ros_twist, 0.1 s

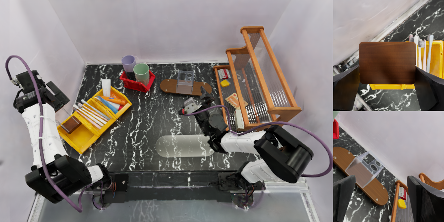R 341 -99 214, 91 38 18, 18 -73 65, 84. L 258 501 239, 43 56 -71, 79 -62 -2, 79. Camera -123 11 849, 51 2 -86, 0 -100 -2

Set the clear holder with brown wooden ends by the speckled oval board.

right_twist: {linear: {x: -0.014, y: 0.032, z: 0.031}, angular: {x: -0.41, y: -0.39, z: 0.34}}
right_gripper: {position: 0.084}
left_twist: {linear: {x: -0.008, y: -0.043, z: 0.113}, angular: {x: -0.11, y: -0.12, z: 0.03}}
left_gripper: {position: 0.038}
